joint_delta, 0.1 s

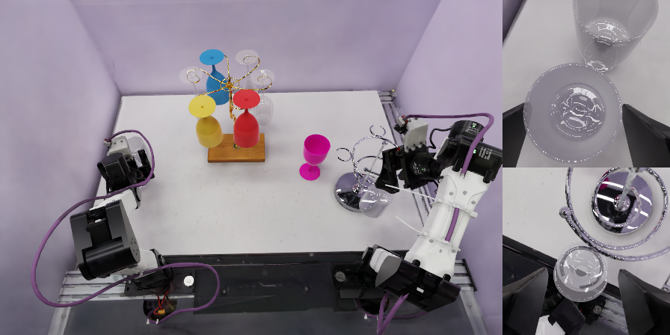R joints -31 63 85 -92 -34 -44, 176 -322 284, 54 33 -77, 37 -92 -14, 72. L joints 19 79 29 20 -1 0, 346 431 85, 81 30 -50, 34 -94 -1, 90. Camera -204 25 954, 53 0 -84, -2 -100 -2

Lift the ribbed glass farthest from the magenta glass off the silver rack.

R510490470515505503501 L499498499505499500501
